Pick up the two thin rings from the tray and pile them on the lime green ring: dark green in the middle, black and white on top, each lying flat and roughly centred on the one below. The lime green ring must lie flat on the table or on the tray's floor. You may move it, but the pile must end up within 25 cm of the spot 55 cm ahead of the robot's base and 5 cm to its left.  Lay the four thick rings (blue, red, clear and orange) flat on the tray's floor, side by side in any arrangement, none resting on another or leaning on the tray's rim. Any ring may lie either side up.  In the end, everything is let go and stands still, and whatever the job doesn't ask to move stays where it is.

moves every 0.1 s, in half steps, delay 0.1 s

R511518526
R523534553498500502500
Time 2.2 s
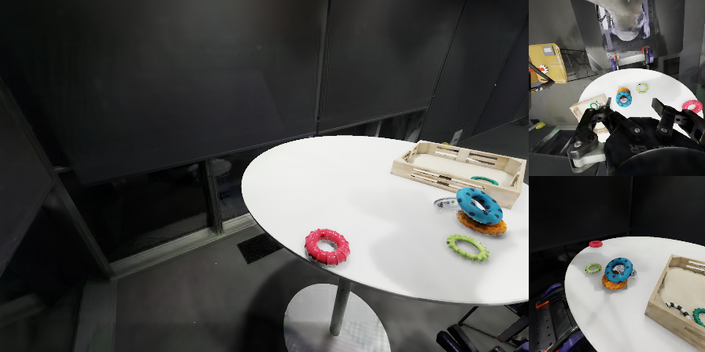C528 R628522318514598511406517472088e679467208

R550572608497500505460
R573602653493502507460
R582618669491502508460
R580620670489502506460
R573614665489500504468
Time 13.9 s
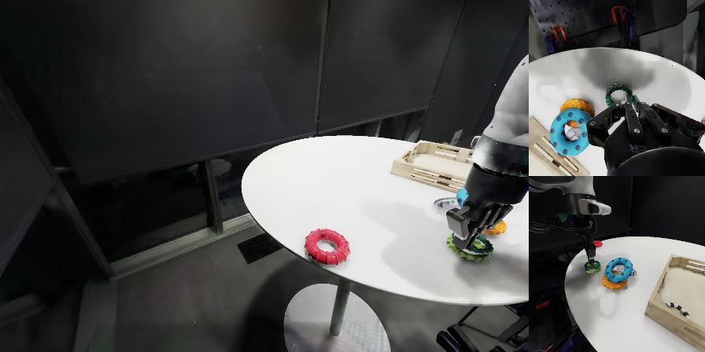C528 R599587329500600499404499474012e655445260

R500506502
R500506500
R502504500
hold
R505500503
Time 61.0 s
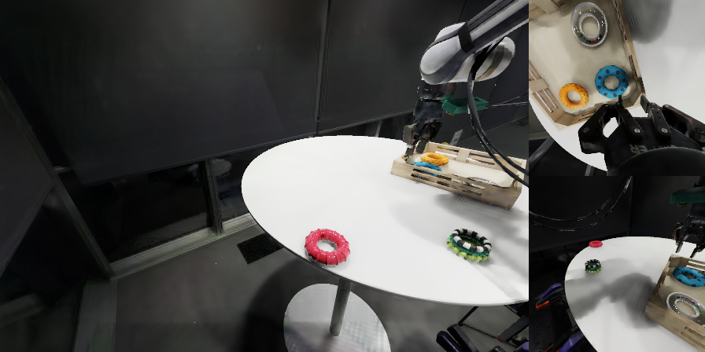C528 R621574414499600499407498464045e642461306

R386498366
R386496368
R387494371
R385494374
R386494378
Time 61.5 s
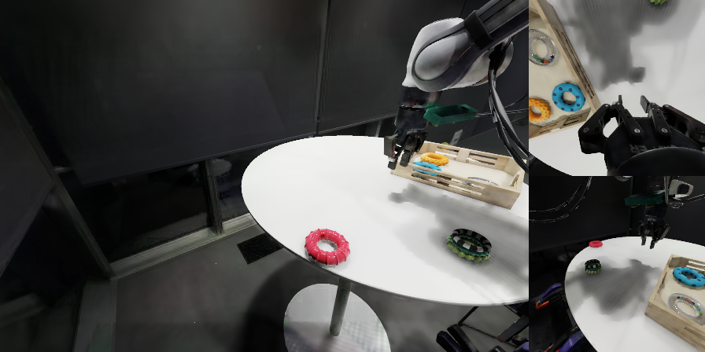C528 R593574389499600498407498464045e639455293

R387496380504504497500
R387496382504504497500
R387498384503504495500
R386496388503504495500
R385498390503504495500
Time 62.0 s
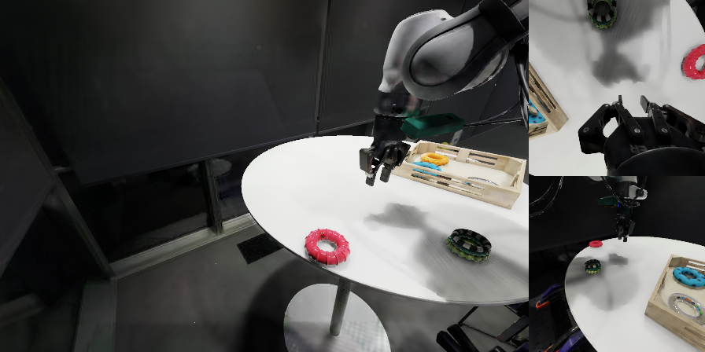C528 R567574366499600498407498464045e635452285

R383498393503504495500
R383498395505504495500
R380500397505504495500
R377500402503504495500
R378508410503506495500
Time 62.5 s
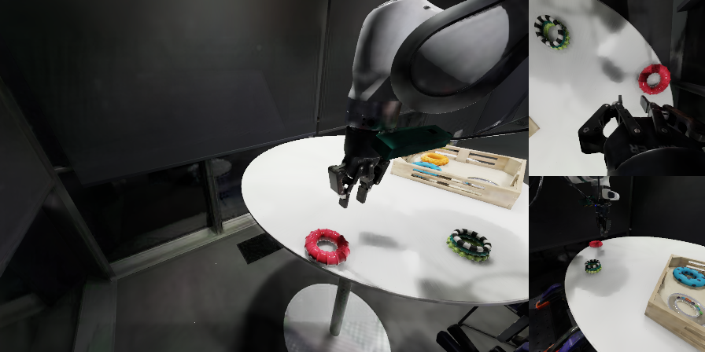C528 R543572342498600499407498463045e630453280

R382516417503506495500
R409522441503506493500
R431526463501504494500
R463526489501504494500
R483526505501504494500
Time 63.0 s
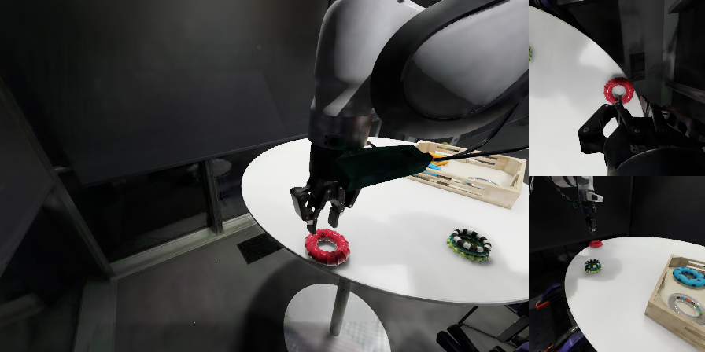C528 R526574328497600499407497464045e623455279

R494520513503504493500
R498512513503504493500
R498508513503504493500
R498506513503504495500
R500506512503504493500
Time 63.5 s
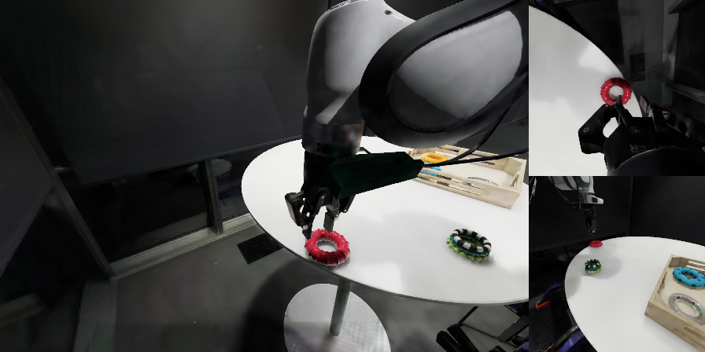C528 R524576328498600499407498464045e621457280

R502506510503504493500
R502506508501504494500
R501504506
hold
hold
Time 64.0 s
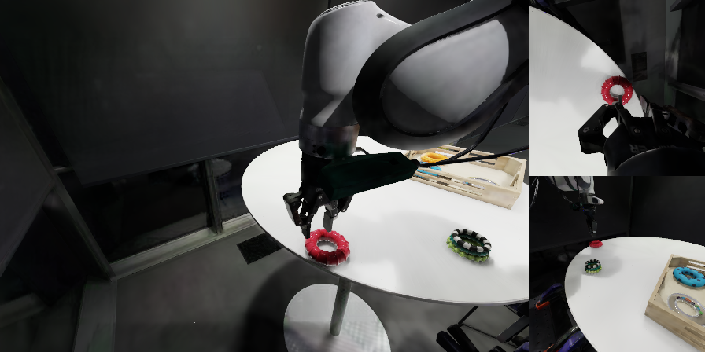C528 R524577329500600500406500465045e620457281

hold
hold
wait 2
R498528500
R493558504
R493578504
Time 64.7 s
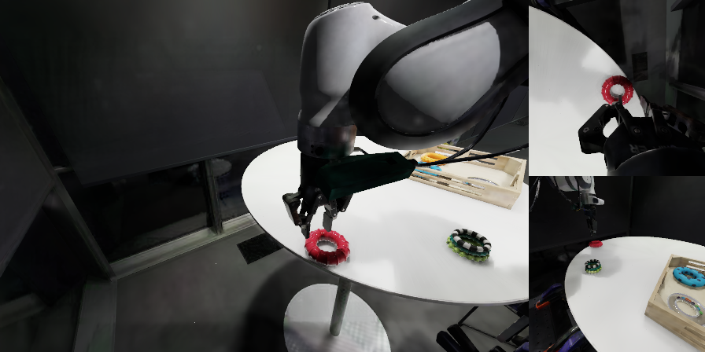C528 R525579329502600499406501466045e619459282

R493586504
R493570504
R492548502503500505500
R492526502503500505500
R492512502503500505500
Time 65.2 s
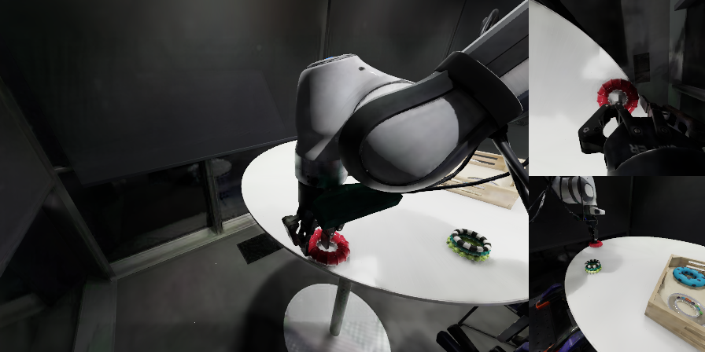C528 R524590330503600499406502466045e614462285

R494504499503500505500
R496502501503500505500
R496502501
R498504500
R498504500
R500504498
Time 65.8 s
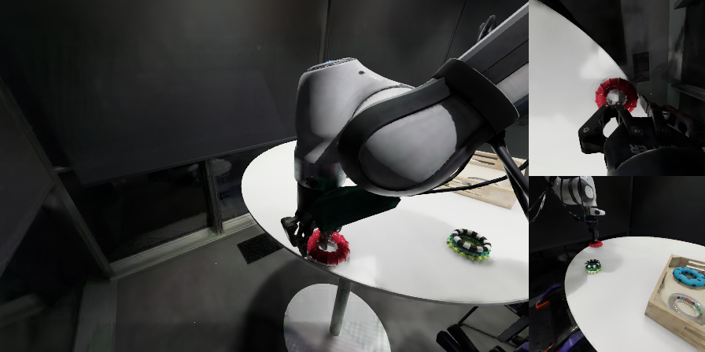C528 R523591330501600499406501466045e614463285

R502502498
hold
hold
R502496500
R502496500
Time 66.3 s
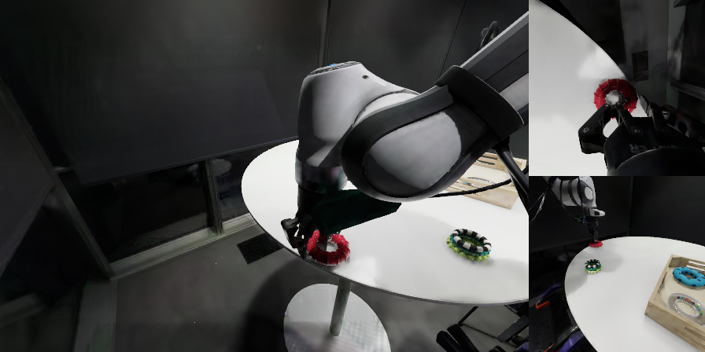C528 R523592330500600500406500466045e614463285

R502496500
R502496500
R502496500500500500460
R502498500500500500460
R502498498500500500460
R502500498500500500468
R502498500500500500472
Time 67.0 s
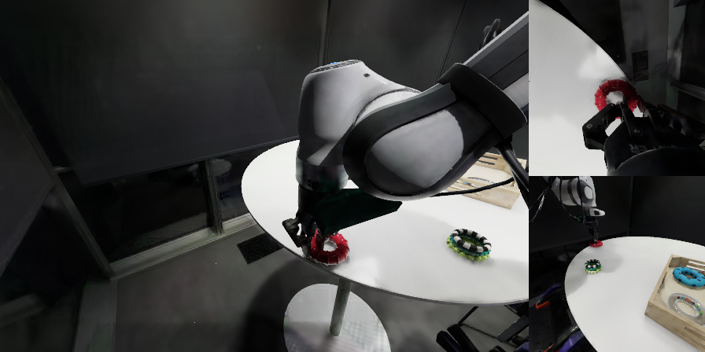C528 R524591330500600500406500466029e614462285

R500498500500500500472
R502474502500500500472
R505452503
R561442531
R619440556
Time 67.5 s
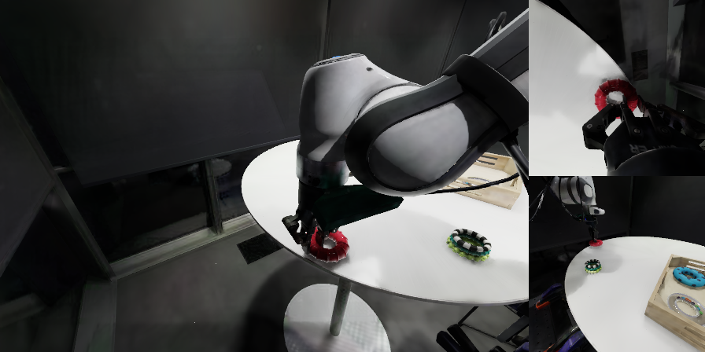C528 R524587331499600501406499466029e618460284

R670452578
R697462589
R697470581496496499490
R683474572494496501490
R668478565495496503490
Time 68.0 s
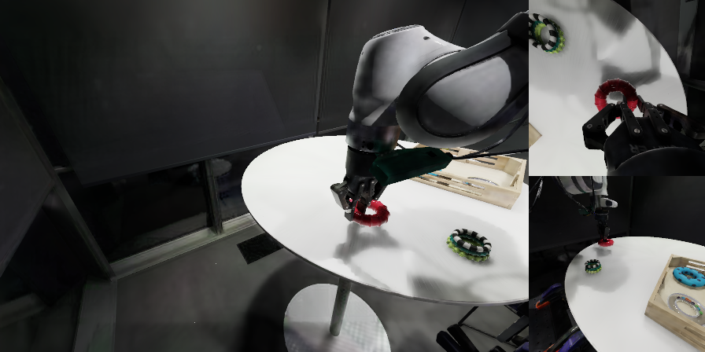C528 R557581349503600502406503467029e632453282

R659478564495496505490
R654478567497496507490
R653478572497496507490
R653478574497496507490
R652478576497496507490
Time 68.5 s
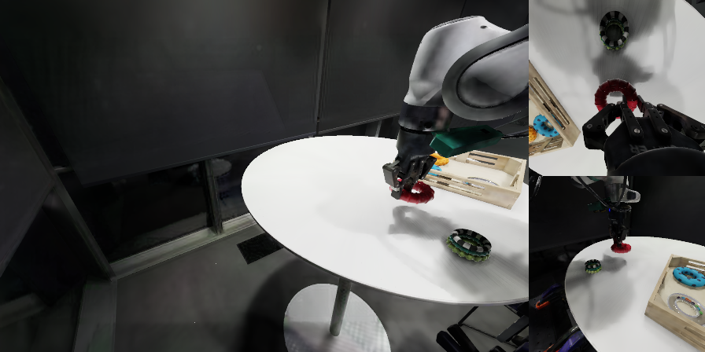C528 R590577364503600501406503467029e644449279

R652478578497496507490
R650478578497496507490
R650478578497494507490
R648478581497494505490
R647476585497496505490
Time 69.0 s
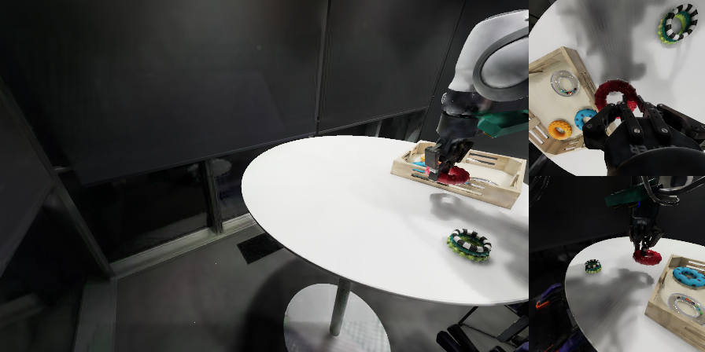C528 R619575377502600502406503467029e651448280

R646474589495496505490
R647478593495496503490
R648484599495494503490
R646496602495494503490
R643508604495494503490
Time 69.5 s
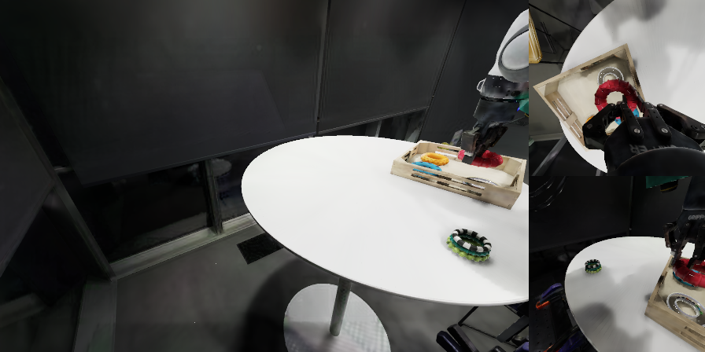C528 R653569392501600503406502467029e656449285

R627532597495496503490
R614552592495496503490
R583578577495494503490
R560596568495494503490
R529598553496494503490
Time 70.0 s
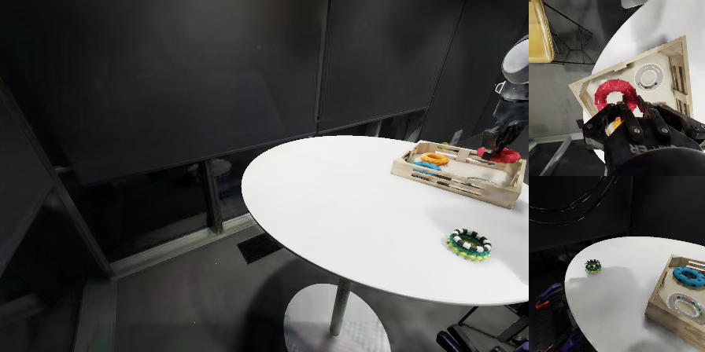C528 R675577403502600501405502468029e657455297

R507594546499494504490
R493572536501494504490
R486550531501496504490
R487530529503496505490
R489518529503496505490
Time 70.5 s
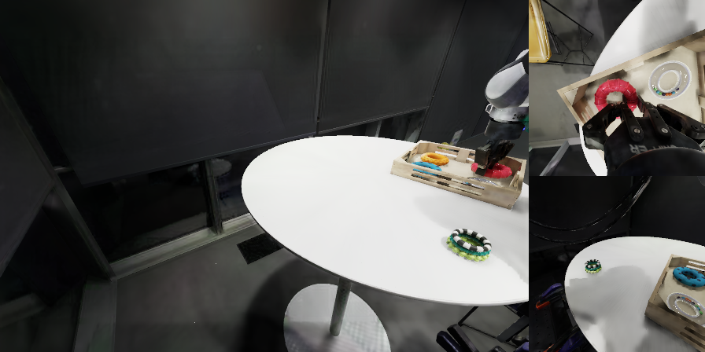C528 R677589405503600499406502467029e656460306

R493510526503496505490
R493510526501496506490
R495510525501496506490
R494510524501496506490
R492510524501496506490
R496510521
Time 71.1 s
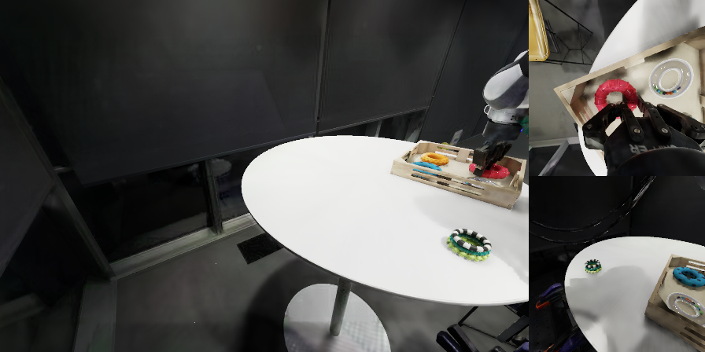C528 R676590406501600500406501466029e656461307

R497508515
R498504509
hold
hold
R499500494
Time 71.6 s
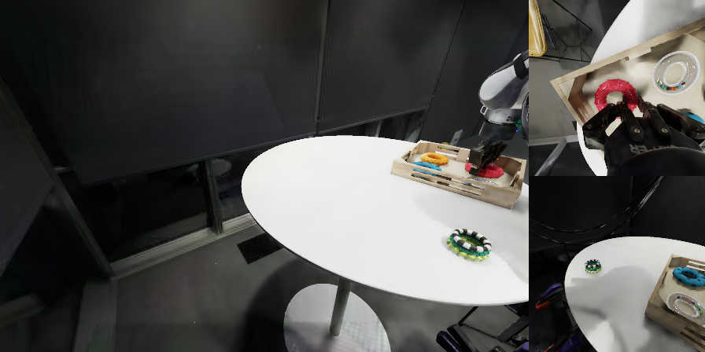C528 R676591409500600501406500465029e657462309

R499500494
R499500494
R499500494
R499500494
R499500494
R499500494
R499500494
R499500496500500500517
R499500496500500500517
R499498496500500500517
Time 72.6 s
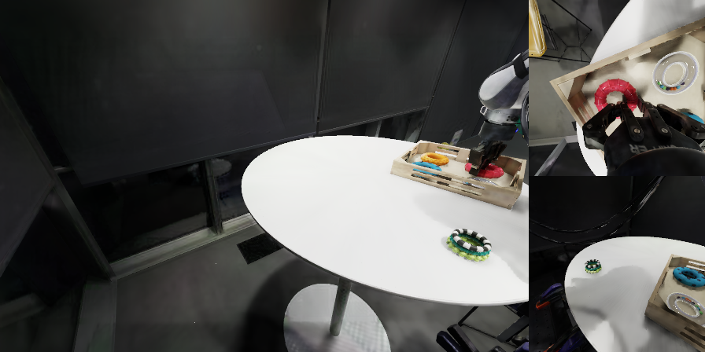C528 R676591408500600500406500465036e657462309

R500496498502500500510
R500478500
R500462502
R500424502
R502390500
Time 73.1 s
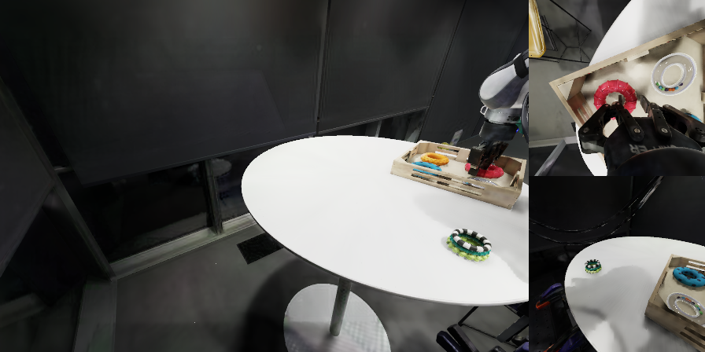C528 R675589408499600499406499465046e657461307

R504352501
R508330498
R510348498501502496540
R509376496501504494540
R509422496500504492540
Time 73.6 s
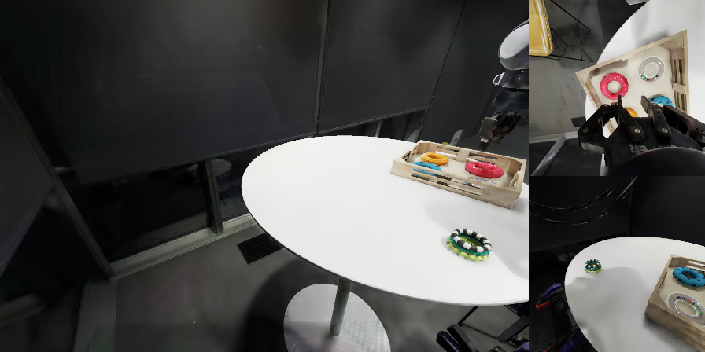C528 R674564408496600500407497464058e659455298

R510456500500504492531
R511480502500504492521
R513490504500504492512
R513492504500502492500
R513492504500502492500
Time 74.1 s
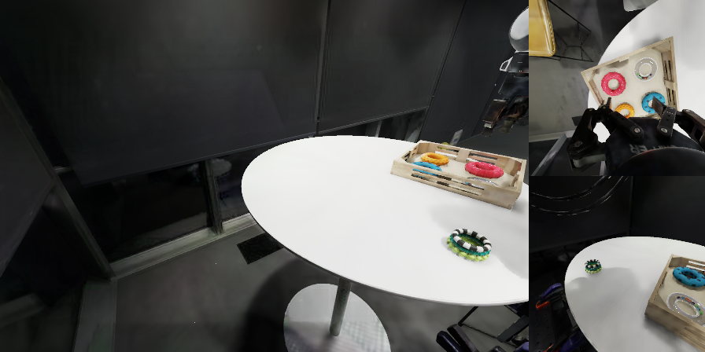C528 R674559408496600500407497464089e659453295

R513492504500502492500
R511492504501502494500
R507494503
R503496504
hold
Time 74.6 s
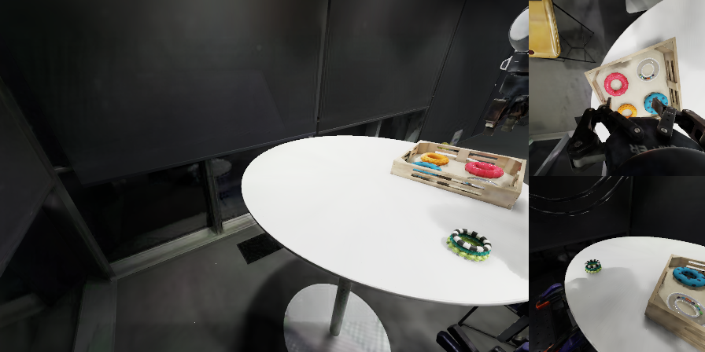C528 R676558408500600500406500465089e659453295

hold
hold
hold
hold
hold
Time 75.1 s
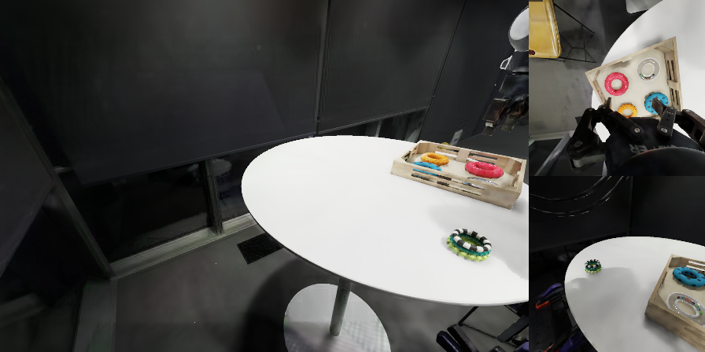C528 R676558408500600500406500465089e659453295

hold
hold
hold
hold
hold
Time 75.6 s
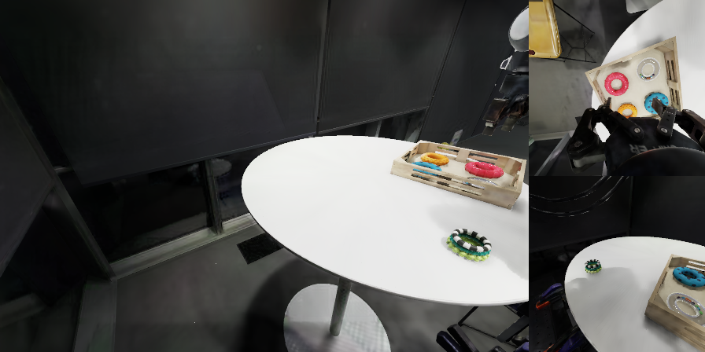C528 R676558408500600500406500465089e659453295

hold
hold
hold
hold
hold
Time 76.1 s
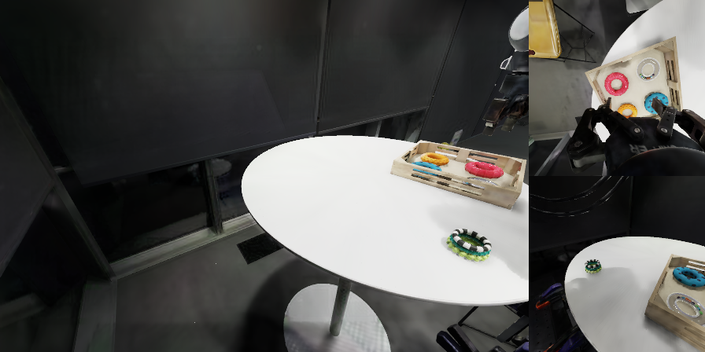C528 R676558408500600500406500465089e659453295

done
